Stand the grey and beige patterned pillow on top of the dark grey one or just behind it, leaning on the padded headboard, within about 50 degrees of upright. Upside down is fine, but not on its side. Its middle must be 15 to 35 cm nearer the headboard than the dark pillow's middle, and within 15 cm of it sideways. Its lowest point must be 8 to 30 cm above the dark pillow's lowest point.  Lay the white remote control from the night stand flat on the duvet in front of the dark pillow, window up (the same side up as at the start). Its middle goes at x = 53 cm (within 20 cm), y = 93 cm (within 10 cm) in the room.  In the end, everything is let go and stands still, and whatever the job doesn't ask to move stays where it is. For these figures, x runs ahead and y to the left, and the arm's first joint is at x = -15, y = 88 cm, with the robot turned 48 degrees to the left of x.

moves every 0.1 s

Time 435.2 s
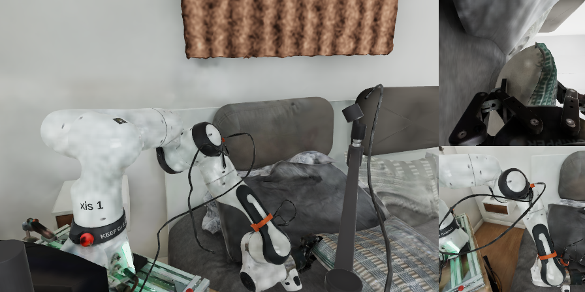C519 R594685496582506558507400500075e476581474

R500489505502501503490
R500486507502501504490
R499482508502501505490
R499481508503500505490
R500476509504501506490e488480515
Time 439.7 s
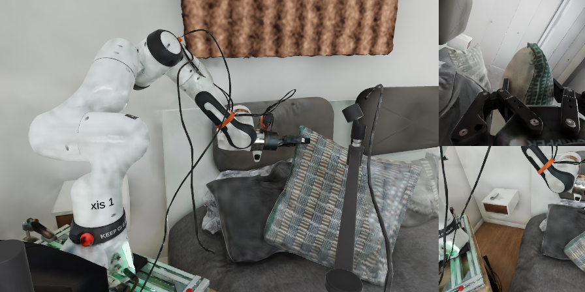C519 R585599540600507507510455411071e449518485

R473509509497495496490
R471512507497494496490
R471513505496494495490
R473513502497493495490
R475513499497493495490
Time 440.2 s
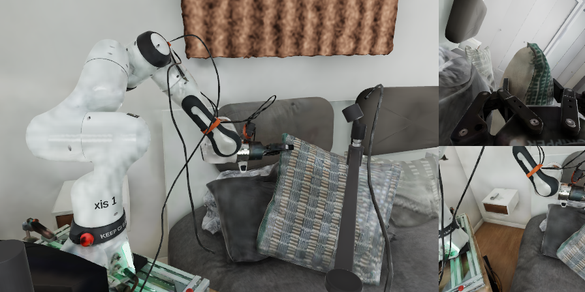C519 R570606542599501517515449415070e439519487

R474514495497493496490
R473515493497493496490
R474516491498493495490
R476515490498493495490
R487508495499495497490e495503501
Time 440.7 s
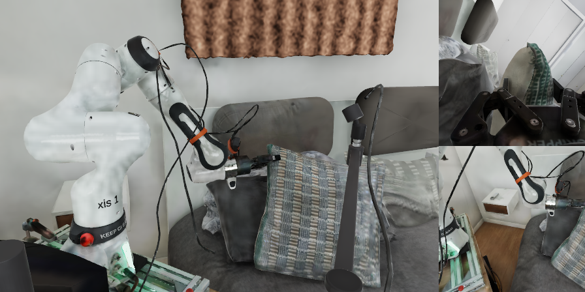C519 R556615536596495529521444420070e430523489

R490505496499496498490e498500500
R491506496499496498490
R489507495499496498490
R490506495500497498490
R494504498500498499490
